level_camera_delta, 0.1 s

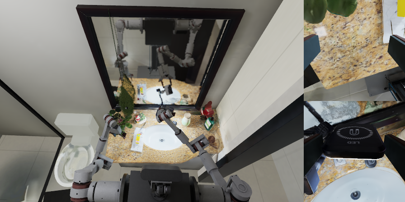R 139 1127 691, 28 71 65, 92 0 -40, 69. L -252 1274 521, 13 99 -4, 95 -14 -29, 77. Camera 1395, 0 82 57, 100 -1 0

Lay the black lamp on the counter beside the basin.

R501493503501500500489 L500500500500500500501
